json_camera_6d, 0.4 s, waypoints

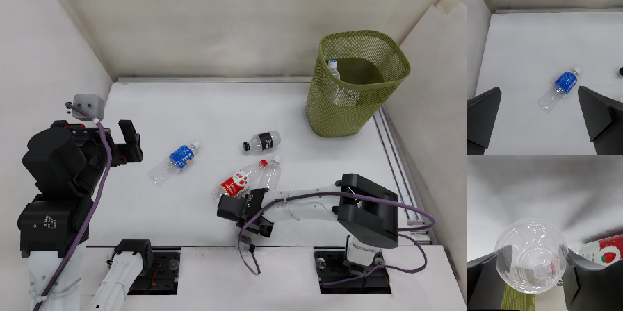R 92 160 859, 13 20 97, -94 -29 18, 54. L -267 -45 597, -2 -69 72, 100 -2 1, 89. Camera 852, 0 -50 -87
{"right": {"position": [0.092, 0.160, 0.859], "rotation": [-0.321, 0.936, -0.146, -0.938, -0.293, 0.184], "gripper": 0.054}, "left": {"position": [-0.267, -0.045, 0.597], "rotation": [-0.007, -0.719, -0.694, 1.000, -0.016, 0.007], "gripper": 0.089}}

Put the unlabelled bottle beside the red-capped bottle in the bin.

{"right": {"position": [0.111, 0.113, 0.799], "rotation": [-0.403, 0.898, -0.178, -0.915, -0.390, 0.104], "gripper": 0.013}, "left": {"position": [-0.216, -0.056, 0.647], "rotation": [0.129, -0.758, -0.639, 0.967, 0.240, -0.089], "gripper": 0.082}}
